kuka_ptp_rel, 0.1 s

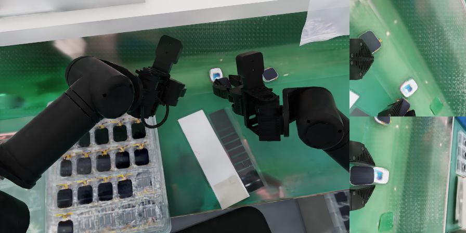R joints -5 -34 19 -123 -71 49 -56, 492 -190 52, 72 0 -70, 0 -100 0, 35. L joints -71 26 -79 -88 94 55 30, 513 -53 57, 36 -35 -87, -70 -71 -1, 0. Camera 174 68 753, 35 -12 -93, -32 -95 0

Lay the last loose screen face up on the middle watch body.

R: PTP_REL {A1 -2.05, A2 1.26, A3 0.50, A4 2.04, A5 0.06, A6 0.30, A7 -0.54}
R: GRIP(28.5)
